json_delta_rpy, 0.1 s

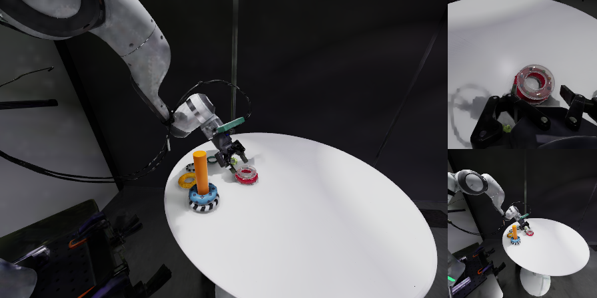R 671 -78 49, 12 -70 -70, -99 -17 0, 88. Camera 255 -416 428, 60 64 -48, 72 -69 -2

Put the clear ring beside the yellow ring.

{"arm": {"position": {"x": 1.2, "y": -5.1, "z": -0.2}}}
